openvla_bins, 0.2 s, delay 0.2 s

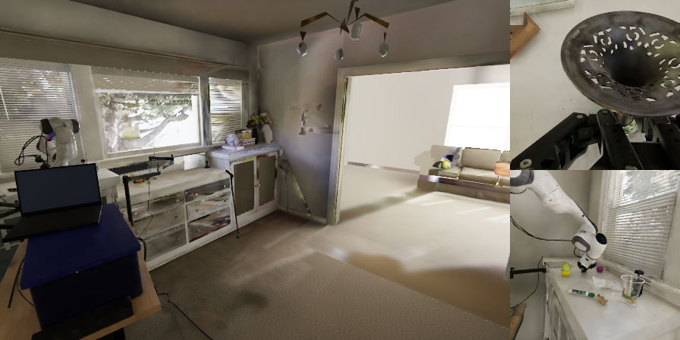R -1752 88 1969, -57 77 -29, -64 -19 75, 25. Camera 601, 0 -97 -25

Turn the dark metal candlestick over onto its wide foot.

130 127 129 147 134 105 0
